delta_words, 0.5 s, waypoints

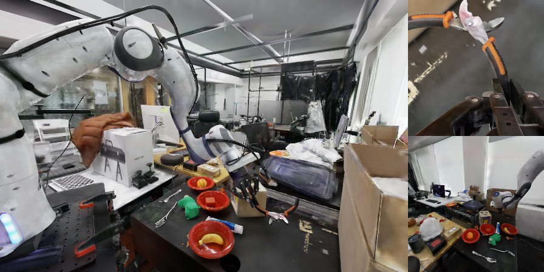R 197 392 576, 42 78 -46, -90 33 -28, 15. Camera 558, 0 20 98, 100 0 0

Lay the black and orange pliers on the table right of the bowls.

R right 33 down 27 near 23 tipnear 5 ccw 9 tipleft 2 close 15
